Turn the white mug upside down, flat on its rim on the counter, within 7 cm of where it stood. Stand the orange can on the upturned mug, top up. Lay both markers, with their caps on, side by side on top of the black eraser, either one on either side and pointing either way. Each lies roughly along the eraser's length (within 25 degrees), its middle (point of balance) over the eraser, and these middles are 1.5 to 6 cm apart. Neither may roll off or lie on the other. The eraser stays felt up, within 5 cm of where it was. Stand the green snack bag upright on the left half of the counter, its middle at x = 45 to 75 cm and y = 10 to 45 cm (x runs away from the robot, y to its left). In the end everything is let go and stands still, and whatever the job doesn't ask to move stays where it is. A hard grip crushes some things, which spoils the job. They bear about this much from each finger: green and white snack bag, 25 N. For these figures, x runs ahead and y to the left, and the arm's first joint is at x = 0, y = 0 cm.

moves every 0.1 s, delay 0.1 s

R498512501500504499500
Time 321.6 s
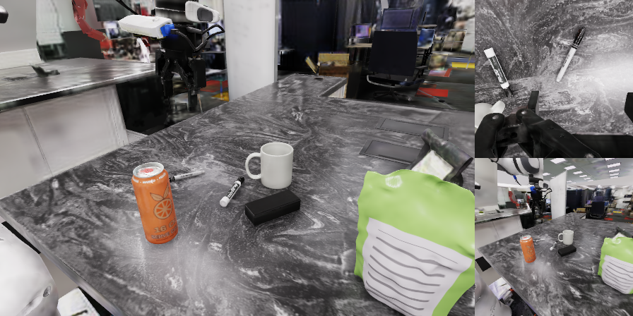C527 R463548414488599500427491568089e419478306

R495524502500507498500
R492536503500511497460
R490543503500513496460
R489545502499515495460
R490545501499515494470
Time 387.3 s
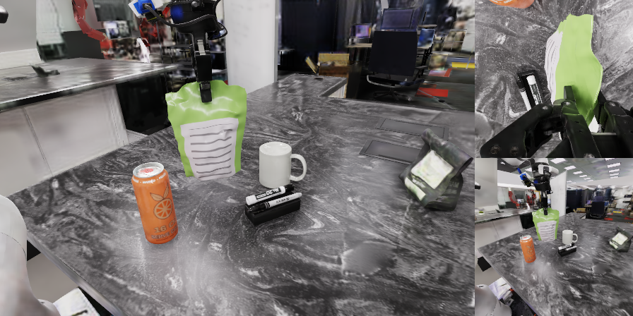C527 R481540396501600498480502598022e406480302

R491509555502485502500
R492509555502485502500
R492511554502485501500
R494513552502486501500
R498509539502489500500
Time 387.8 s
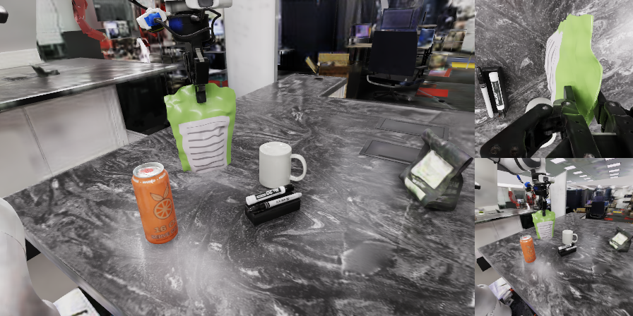C527 R475545414500600499463501593022e414479309

R500512530501492500500
R502513524501493499500
R503510518501494499500
R503511515501495499500
R503512511501496499500
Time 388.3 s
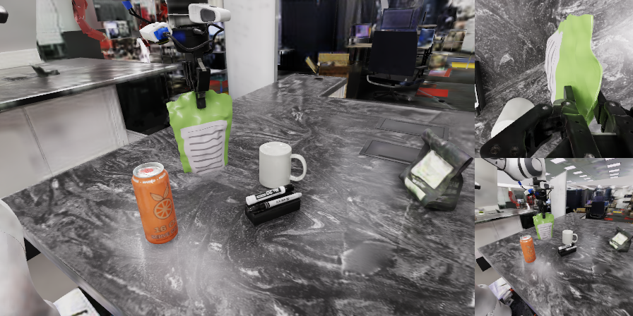C527 R474551421499600499457501590022e419479314

R503512510502497499500
R503511508502497499500
R502511506502497498500
R502510505501497498500
R501510504501498498500
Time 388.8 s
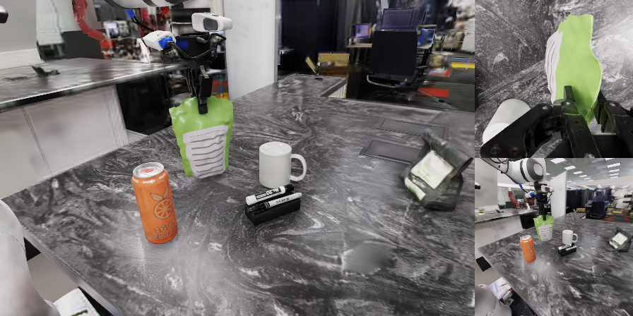C527 R474555422498600499457500590022e420479315

R502510504501498498500
R502510504
R502507504
R502504504
R502502504
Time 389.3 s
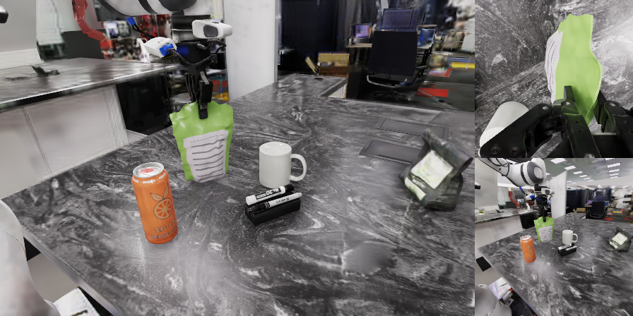C527 R474558422499600499456501590022e420479315

R502502504
R502501503
R501501501
hold
R502501499
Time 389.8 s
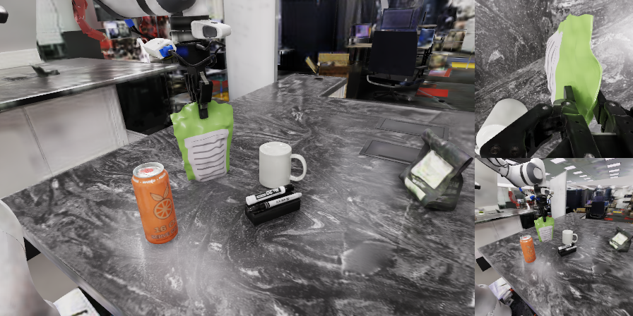C527 R474558423500600500455500589022e420479315

R502501499500500500522
R501500499500500501522
R500500499500500501520
R499500500500500501511
hold
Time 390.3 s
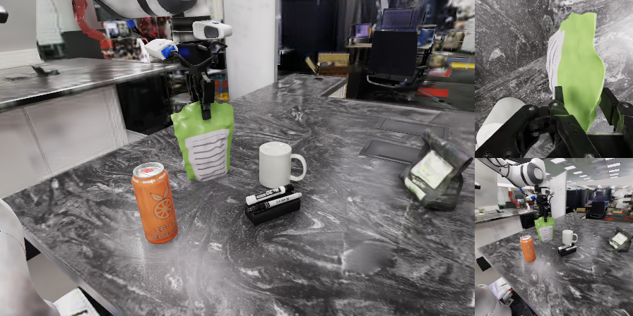C527 R475558423500600500455500589044e420479315

R498499500
R498499500
hold
hold
hold
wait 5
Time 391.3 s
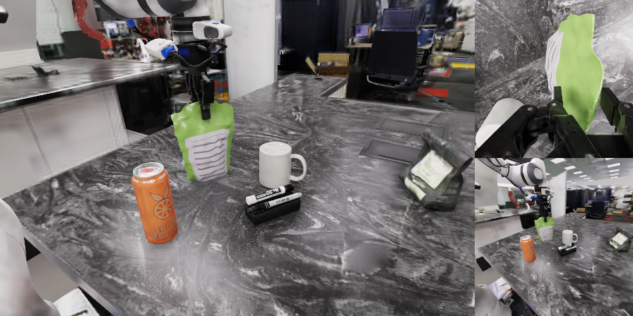C527 R475558423500600500455500589044e420479315

hold
R500484499
R500468499
R500451498500499500540
R500440496500498500540
R496454483500495500540
R493471470500493500533
